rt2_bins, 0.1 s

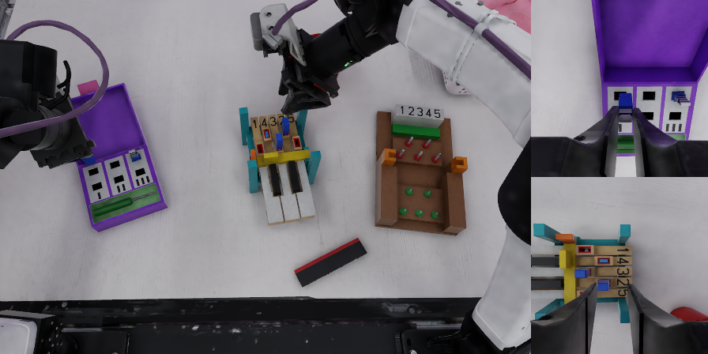R 364 -33 157, -8 74 -66, 99 14 4, 29. L 304 296 99, 47 16 -87, 38 -92 4, 13. Camera -3 6 699, 40 -1 -92, -1 -100 1

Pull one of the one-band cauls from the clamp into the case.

0 127 128 127 128 129 129 174 128 128 128 128 128 128 255
